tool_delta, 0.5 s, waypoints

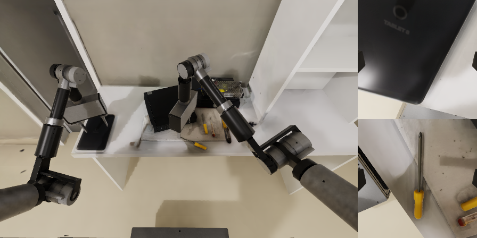R 18 590 429, 1 100 0, 45 -1 90, 82. L -378 617 460, 2 100 0, 94 -2 35, 82. Base. Camera 684, 0 78 63, 100 0 0

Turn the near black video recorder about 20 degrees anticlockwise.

R500500500500500500500 L557627492500500434500 B500500500
